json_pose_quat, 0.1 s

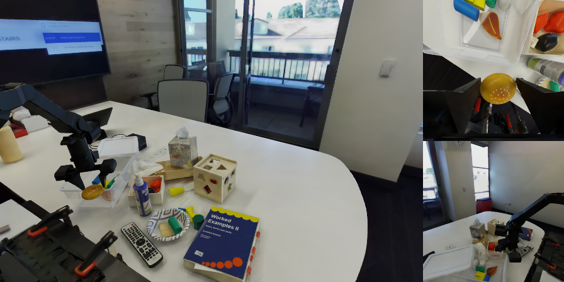R 349 159 152, 4 -4 -100, 62 -78 6, 63. Camera -10 -533 640, 79 44 -43, 48 -87 -1
{"arm": {"position": [0.349, 0.159, 0.152], "rotation": [0.026, 0.944, 0.327, 0.012], "gripper": 0.063}}

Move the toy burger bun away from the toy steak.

{"arm": {"position": [0.349, 0.158, 0.143], "rotation": [0.026, 0.946, 0.322, 0.011], "gripper": 0.056}}
